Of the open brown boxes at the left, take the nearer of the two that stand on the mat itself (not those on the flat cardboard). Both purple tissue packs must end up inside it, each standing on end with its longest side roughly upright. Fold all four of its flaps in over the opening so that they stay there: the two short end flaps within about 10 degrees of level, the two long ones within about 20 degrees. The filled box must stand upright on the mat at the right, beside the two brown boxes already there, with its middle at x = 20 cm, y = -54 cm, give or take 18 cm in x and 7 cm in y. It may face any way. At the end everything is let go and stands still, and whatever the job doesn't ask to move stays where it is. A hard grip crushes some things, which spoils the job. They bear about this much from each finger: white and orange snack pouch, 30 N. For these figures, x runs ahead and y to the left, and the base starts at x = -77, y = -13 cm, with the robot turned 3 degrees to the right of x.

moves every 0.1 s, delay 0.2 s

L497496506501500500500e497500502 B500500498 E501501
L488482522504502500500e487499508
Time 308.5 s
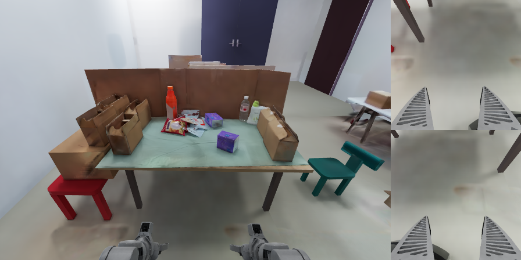C530 R559716344495588548600505502119e552607229 L448715346502587550600499499119e437607231 E500530

L476461545507504500500e474496517
L466439565511506501500e462492527
L462417579514508501500e453486533
L461398582515511502500e446478537
L464380580516513504500e443469539
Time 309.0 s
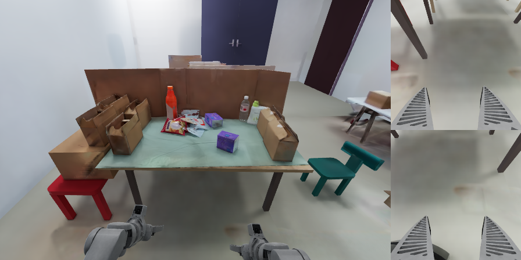C530 R559716344495588548600505502119e552607229 L439697365506581559600498492120e426604238 E500530

L471369571517514505500e444460538
L480365557516515506500e447453534
L488369540513516508500e452448530
L495379524511515509500e459446524
L500395512509513509500e466448517
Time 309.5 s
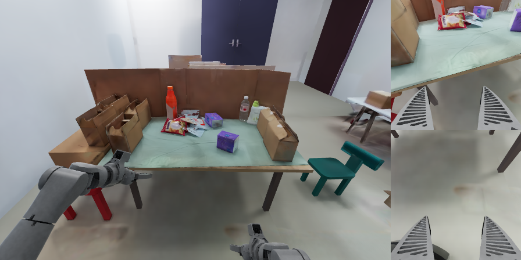C530 R559716344495588548600505502119e552607229 L428637398519563575595508469120e400588255 E500530

L502417502507511509500e474454511
L502439498505508507500e482464506
L502464497502504504500e490478504
L500485499e496491502
L501495499
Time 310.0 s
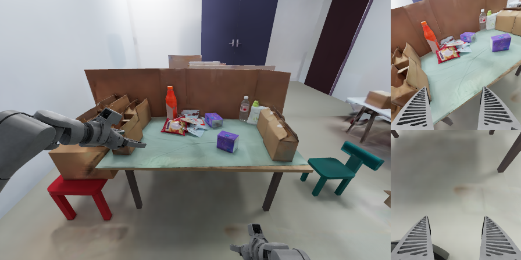C530 R559716344495588548600505502119e552607229 L429595402526557578585524453120e386567262 E500530

L502499499
hold
hold
hold
hold
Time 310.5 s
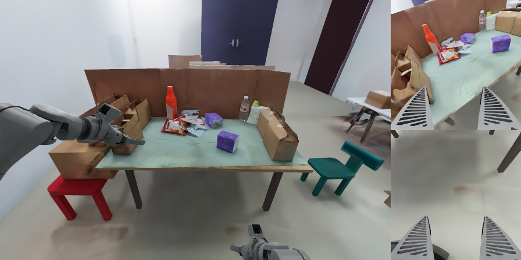C530 R559716344495588548600505502119e552607229 L429592402526557578585525453120e385564263 E500530

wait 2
R505499500e503500498
R521494499502502502500e511501494
R542486498504503504500e522501488
R561475497507502505500e532500482
R572458500510501505500e541497477
R577439502512498503500e548493474
R573419504514494501500e552488473
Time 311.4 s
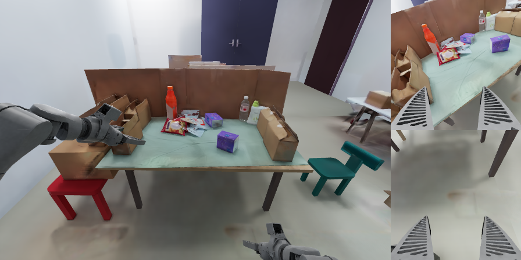C530 R578707345491583555599512500119e562607224 L429592402526557578585525453120e385564263 E500530

R559402504516489500500e554482473
R539391503516484498500e554477475
R517389499514480496500e552473479
R495395494512477496500e548471483
R479409489509477495500e541471487
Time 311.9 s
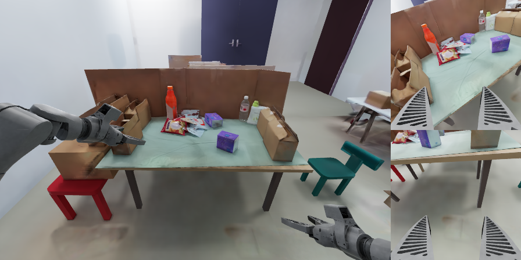C530 R608658348478565573597511519119e587600212 L429592402526557578584525453120e385564263 E500530

R471428486507479495500e533474491
R471449486504482496500e524479494
R481472490502489497500e515487497
R492490496501496499500e506494498
R497498498
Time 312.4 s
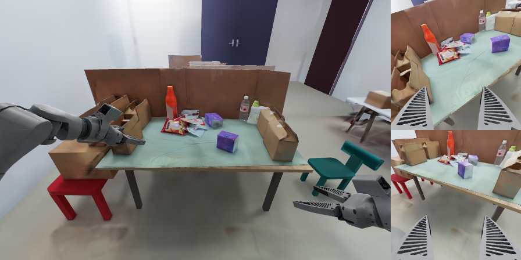C530 R598618344457557570585499553119e604588207 L429592402526557578584525453120e385564263 E500530

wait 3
B505498503
B509495507
B513493510
B517491511
B519490512
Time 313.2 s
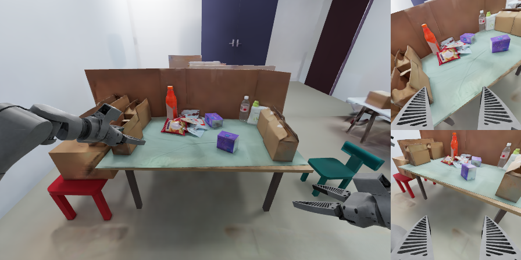C530 R597618344456557569584499554119e606587207 L429592402526557578585525453120e386564263 E500530

B520489512
B520489512
B520489512
B520489512
B519489513
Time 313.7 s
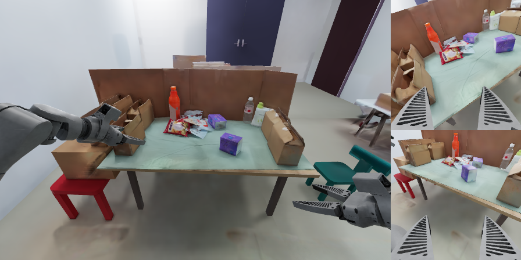C530 R593618343456557570584499554119e602587206 L426593401527557578584525453120e382565262 E500530

B519488513
B519488513
B520488512
B520488512
B520489512
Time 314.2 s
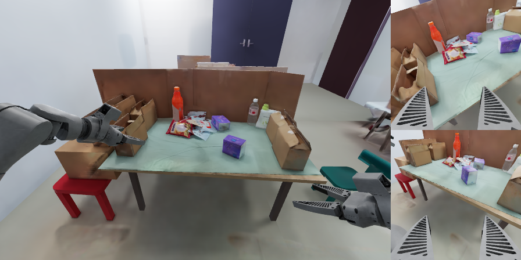C529 R598616341457557570585499553119e605585204 L431590401527557577584525452120e385562263 E500530

B520489512
B520489513
B519489512
B519488513
B519488512
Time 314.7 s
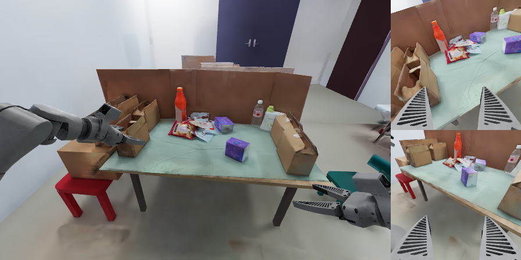C530 R597620345455557569584499555119e607589209 L428594402525557578585525454120e386567262 E500530

B519488512
B520488513
B520489513
B520489513
B520489512
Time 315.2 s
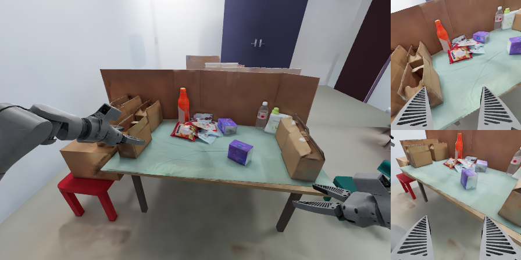C530 R595620344456557570584499554119e603589207 L427594403527557578584525453120e383567264 E500530

B519488512
B519488512
B519488512
B519488512
B520489513
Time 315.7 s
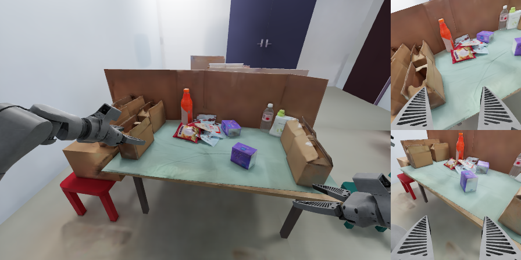C530 R597620347455557569584499555119e607589210 L429595403526557578585525454120e387567264 E500530

B520489513
B520489513
B519488512
B519488512
B519488512
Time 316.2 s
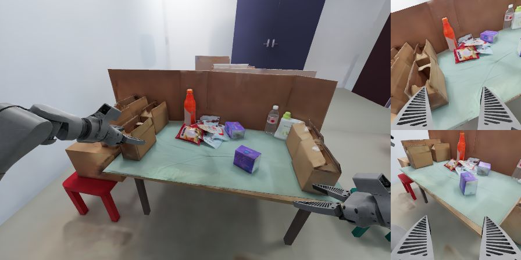C530 R599621344455557569583499555119e609590208 L430595400525557578585525454120e388567261 E500530

B519488512
B519488512
B519489513
B519489513
B520489513
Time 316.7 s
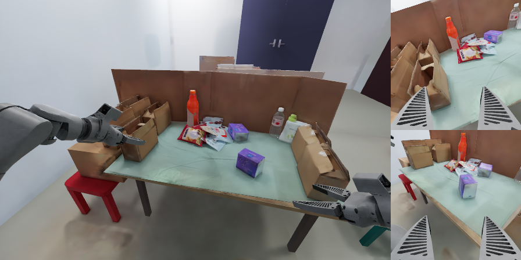C531 R599622342455557569584499555119e609591206 L431596399526557578585525454120e388568260 E500530

B520488512
B520488512
B519488512
B519488512
B519488513
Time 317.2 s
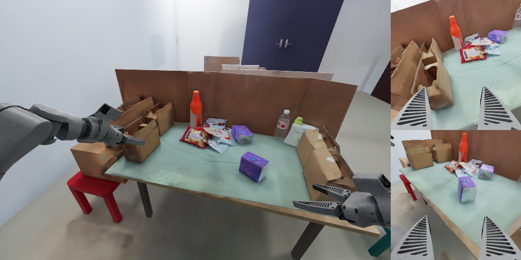C529 R598619349456557569584499554119e607588213 L430593407526557578585525453120e387565268 E500530

B519488513
B519488513
B519488512
B519489512
B519489512
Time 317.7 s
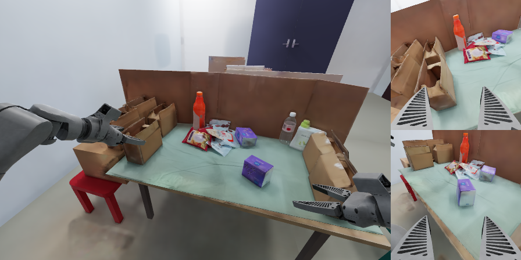C530 R596619339457557570585499553119e603588203 L429593400527557577584525452120e384566262 E500530

B519489512
B519488512
B519488512
B519488512
B519488513
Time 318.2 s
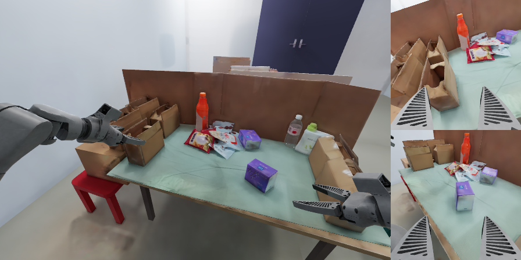C529 R599618344456557570584499554119e607587207 L431592403527557578584525453120e387564264 E500530

B519488513
B519488513
B519488512
B519488512
B519488512
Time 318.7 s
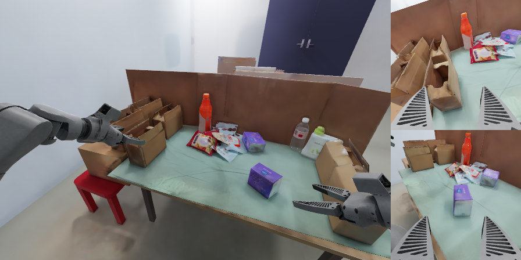C530 R598619344455557569584499555119e607588207 L429593401526557578585525454120e387566262 E500530

B519488512
B519488513
B519489512
B519489512
B519489512
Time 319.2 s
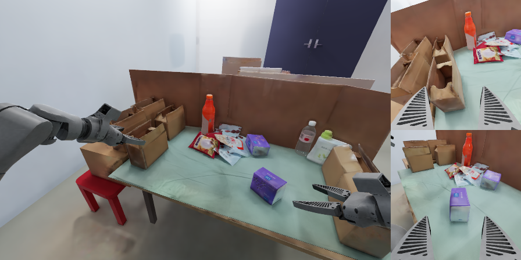C530 R598619346455557569584499555119e608588209 L430593402525557578585525454120e388565263 E500530

B515491509
B510493506
B506495503
B503496501
hold
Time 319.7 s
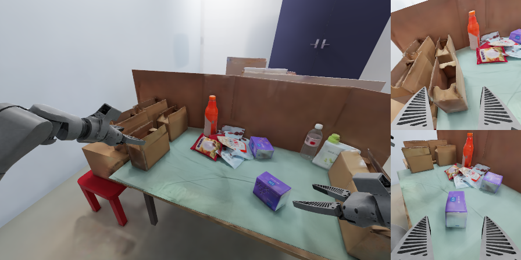C530 R596622344456557570584499554119e604591207 L428596402526557578585525453120e384568263 E499531

hold
hold
E424576
E424576
E468533
hold
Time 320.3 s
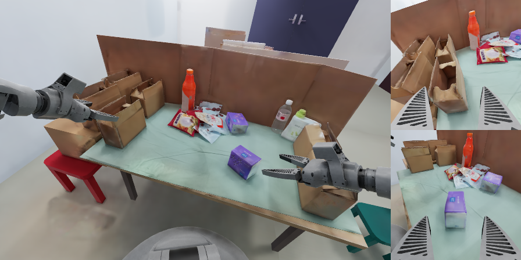C538 R585615349449557565578499562119e608584214 L412589390518557580589525462120e383561247 E492539

hold
L502502501e499499501
L506505507499501498500e499496508
L513508514497502496500e498493518
L515506521496502494500e498488526
L515505524495501494500e497483532
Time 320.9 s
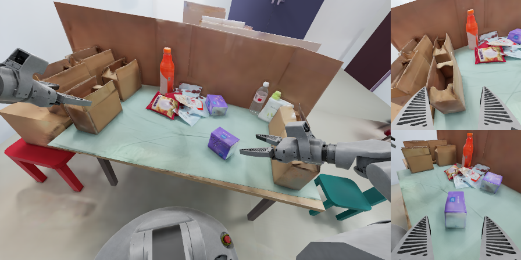C543 R569616358442557558570499571119e608585227 L396593380511559580593522471120e380561236 E485544

L513504526494500494500e498478535
L509502525494499495500e498474536
L502498524493498496500e499470534
L496496521493497497500e500466533
L490491519494495497500e500464528
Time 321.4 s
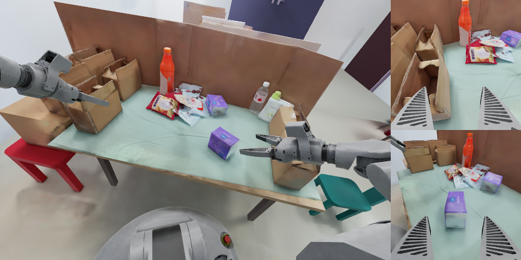C543 R569616358442557558570499571119e608585227 L406602390520568571594508466120e380552251 E485544

L483489516495494498500e501465523
L478486513496494500500e502467519
L478485510497494500500e502472514
L481486507498494500500e502478510
L486490504499496500500e501486506
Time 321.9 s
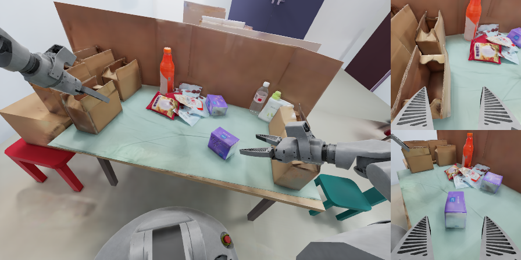C543 R569616358442557558570499571119e608585227 L402603396518576563596500472120e380537264 E485544

L493494502e501494503
L498498501
hold
hold
hold
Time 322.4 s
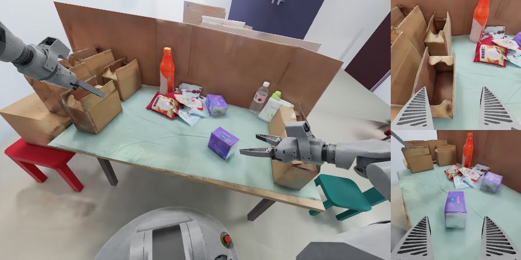C543 R569616358442557558570499571119e608585227 L397600397515577562597500476120e381532266 E485544

hold
L501505503499500500494
L502510507499501500494
L501509509500501500488
L501507510501500500488
L501509510501500501488e502494505
L501512510501500501488e503493506
L497503513502499500488
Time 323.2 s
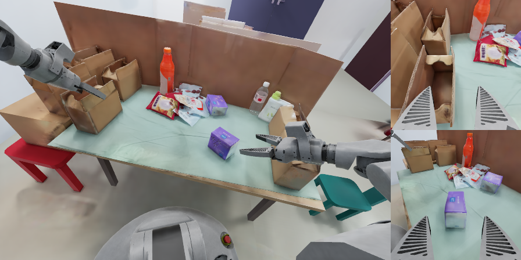C543 R569616358442557558570499571119e608585227 L399605399517578561597498475099e382532269 E485544

L498505512501499500488
L502509511501500500488
L502510511501500501488
L501511509500500501488
L501511509500500500488
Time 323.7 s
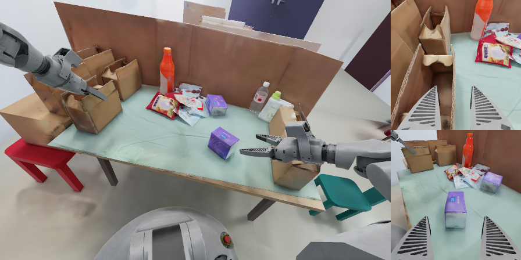C543 R569616358442557558570499571119e608585227 L400610404516577562597499476072e384531273 E485544

L501509510501500500488
L501510510501500501492
L502512510e507498510
L502513510e507498511
L501505513
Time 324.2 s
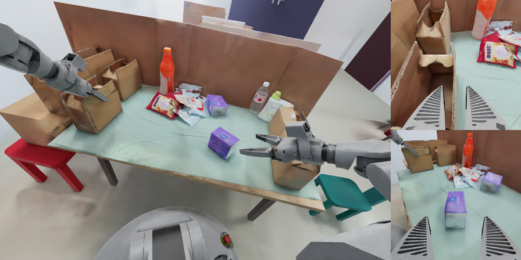C543 R569616358442557558570499571119e608585227 L400616408516577561597499476051e387533276 E485544

L502508512
L502509509
L501503506500501500494
L500500503500501500494
L498498503501500501488
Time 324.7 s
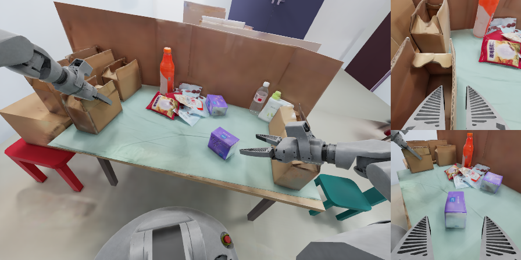C543 R569616358442557558570499571119e608585227 L402622412516577561597499476047e390533281 E485544

L499499502501500501488
L499499501501500501488
L498499501501500500488
L498500501500500500488
L499500500500500500489
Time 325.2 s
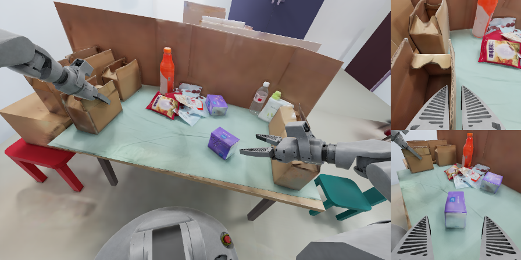C543 R569616358442557558570499571119e608585227 L402621413516577562597499475022e391533281 E485544

L501499500500500500491
L500500500500500500493
L499501500500500500495
hold
hold
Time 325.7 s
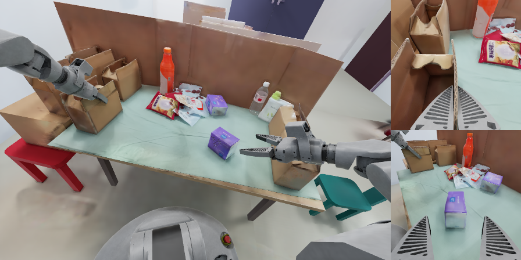C543 R569616358442557558570499571119e608585227 L402621413516577562597499475004e391533281 E485544

hold
L500495497500500500504
L501489495
L502485494
L502485495
L501485495
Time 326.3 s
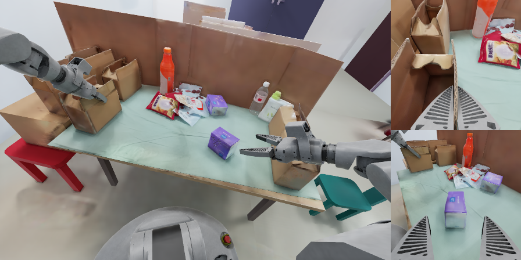C543 R569616358442557558570499571119e608585227 L402618411516577562597499475004e389532280 E485544

L501484495
L501484495
L502484495
L502484495
L501484495
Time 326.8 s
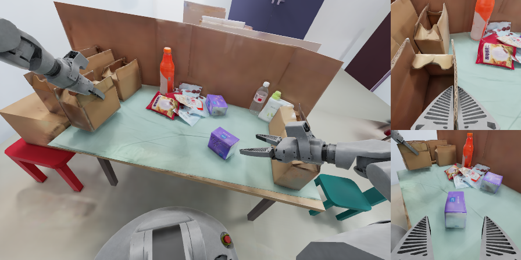C543 R569616358442557558570499571119e608585227 L402612409516577562597499475004e387530277 E485544

L501483494
L502483494
L502485495e497488496
L501491498e498489498
L498491502
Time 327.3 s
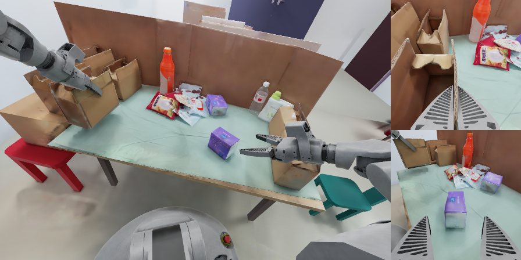C543 R569616358442557558570499571119e608585227 L403606406516577561597499475004e385528275 E485544

L500495502
L501498500
L502498501
L502498501
L502499500
hold
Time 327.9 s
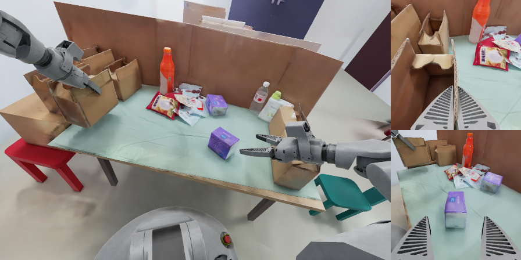C543 R569616358442557558570499571119e608585227 L402604406516577562597499475004e385526274 E485544

hold
hold
hold
L506498503e501499502
L524491511503503500500e504497506
L549482521506507499500e507495510
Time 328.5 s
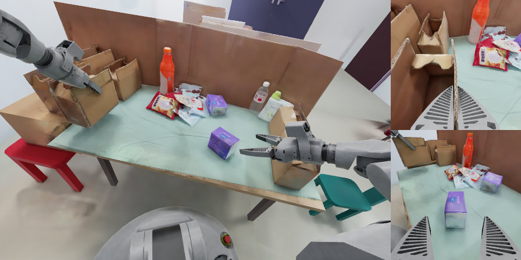C543 R569616358442557558570499571119e608585227 L403604406516577562597499475004e385525275 E485544

L574470528510509498500e510492515
L595462529511510497500e513488518
L609456524512511496500e517484521
L619453515512511495500e520481522
L621456502510509494500e523479522
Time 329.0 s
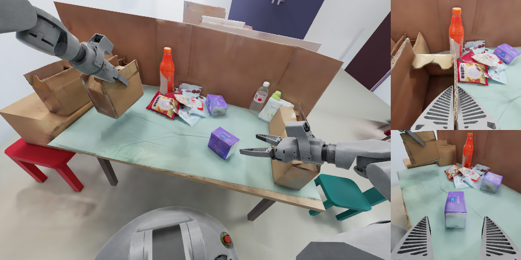C543 R569616358442557558570499571119e608585227 L436593416527568568593499463004e390522281 E485544

L617463489506507494500e526476522
L606475478503504495500e529474521
L590488469500501497500e529473518
L571501461496499499500e529473515
L549513457494496502500e529473512
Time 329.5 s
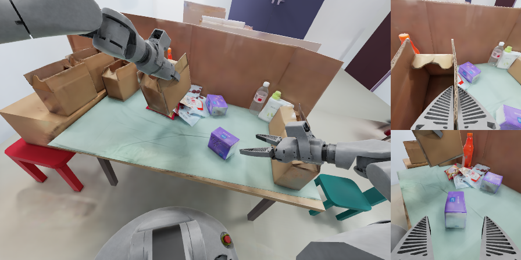C543 R569616358442557558570499571119e608585227 L496581408541559570589493455004e403510291 E485544

L528523457493494505500e527474509
L510527458492492507500e525476506
L496527463493491508500e522479504
L489524468494492508500e518483502
L488518476495494506500e513487501
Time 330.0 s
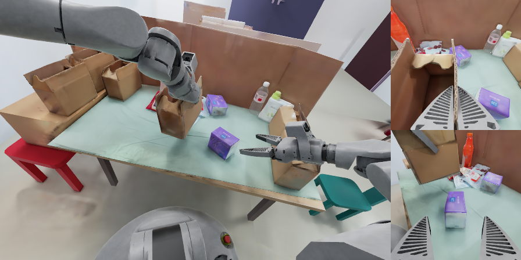C543 R569616358442557558570499571119e608585227 L506595387528571565594494467004e415500296 E485544

L492509486498497504500e508492500
L497502496e504496500
L501500499
hold
hold
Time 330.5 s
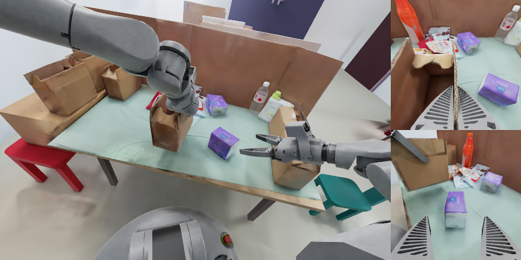C543 R569616358442557558570499571119e608585227 L502601379517577562597499474004e420496296 E485544

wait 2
R500502500500499500485 L500506500500500500490
R499503501500499500485 L500512500
R498504501500500500495 L501515500e511494502
R498503501 L502514501e515491502
R499502502 L504505503
R499503502 L503509501
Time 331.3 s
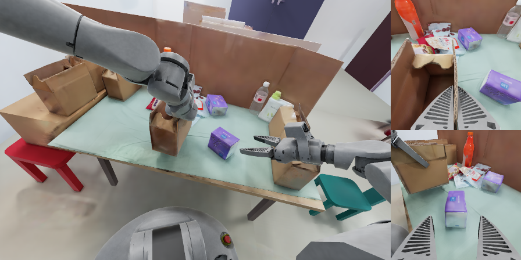C543 R569617358441557558570500571103e608585227 L501607378516577562597500475004e423496298 E485544

R499503502 L501513501
R499503502 L502515501e513497503
R499503503 L502514502e515495502
R499503503 L504508504
R499503503 L503512502
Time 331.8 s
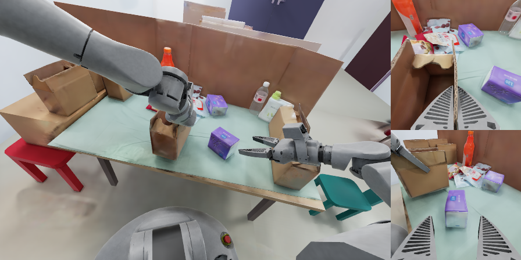C543 R568619359441557558570500571103e607585227 L501614378516577562597499475004e427496299 E485544

R499503502 L502514501
R499502502 L502511501e510500502
R499502502 L502508501e511497501
R499503502 L504503502
R499503502 L502502502500500500531
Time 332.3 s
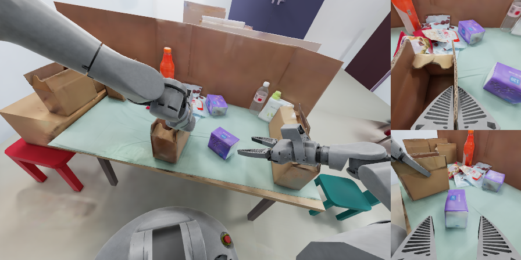C543 R568620359441557558570500571103e607586227 L501620378516577562597500475004e431497300 E485544

R499503503 L501501501500500500531
R499503503 L501501499500501500521
R499503502 L502501499e506495499
R499503502 L503501505499501500500e510495500
R499503502 L506498512
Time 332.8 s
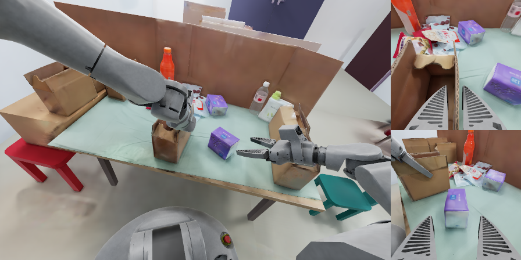C543 R567622360441557558570500571103e607586228 L501621379516577562597500475034e433497300 E485544

R499503503500499499500 L505499515499500500500
R499503503 L505500514
R498503502 L505502513498500500500
R498503502 L505502512
R499503502 L506501512498501500500
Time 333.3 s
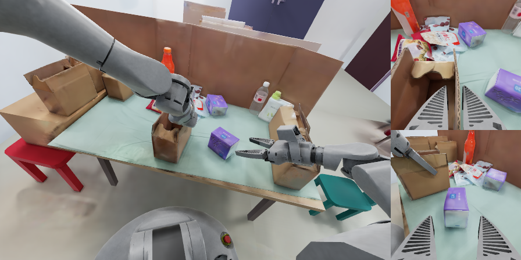C543 R567623360441557557569500572103e607586228 L503620385516578561597500475034e437496301 E485544

R499502502 L505502510
R499502502 L504496507
R499503503 L504491504
R499503503 L503486505
R499503503 L503485506
